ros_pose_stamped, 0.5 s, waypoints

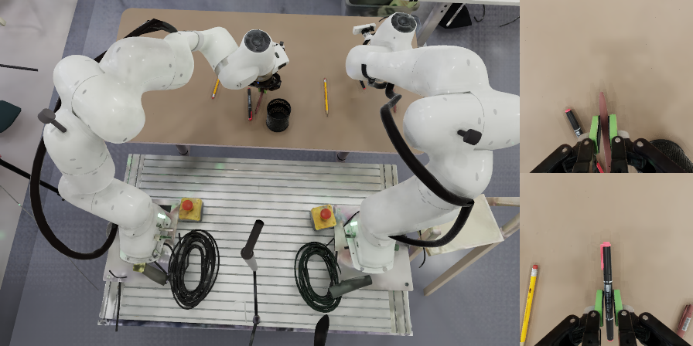R 546 -355 47, 19 7 -98, 32 -95 0, 10. L 468 -2 47, 19 -4 -98, -22 -97 0, 9. Camera -207 -19 1116, 31 1 -95, 4 -100 0
right_pose: {position: {x: 0.5456, y: -0.3550, z: 0.0469}, orientation: {x: -0.981, y: -0.163, z: -0.100, w: 0.017}}
right_gripper: {position: 0.0103}
left_pose: {position: {x: 0.4680, y: -0.0020, z: 0.0472}, orientation: {x: 0.989, y: -0.112, z: 0.099, w: 0.011}}
left_gripper: {position: 0.0094}

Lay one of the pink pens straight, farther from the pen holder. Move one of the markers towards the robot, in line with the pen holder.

right_pose: {position: {x: 0.3999, y: -0.3747, z: 0.0536}, orientation: {x: -0.994, y: -0.036, z: -0.106, w: 0.003}}
right_gripper: {position: 0.0000}
left_pose: {position: {x: 0.4078, y: 0.1174, z: 0.0531}, orientation: {x: 0.995, y: -0.023, z: 0.102, w: 0.002}}
left_gripper: {position: 0.0000}
